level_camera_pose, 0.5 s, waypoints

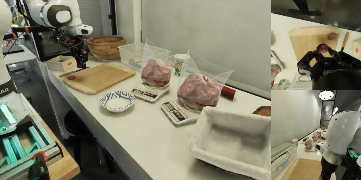R -302 313 897, -1 99 11, -73 -9 68, 48. Camera 416, -2 47 88, 100 3 0
R425578474499599511427491568048

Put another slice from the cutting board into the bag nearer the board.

R459560445492599513424485563008
